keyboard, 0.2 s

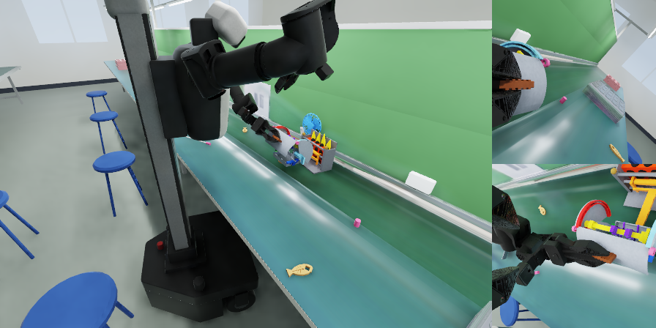R 152 225 996, -30 81 51, -74 14 -66, 45. L 154 465 1015, 59 19 -79, -61 74 -28, 12. Camera 647, 0 51 86, 100 0 0

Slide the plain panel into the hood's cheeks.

L> d1 r1 j1 x12
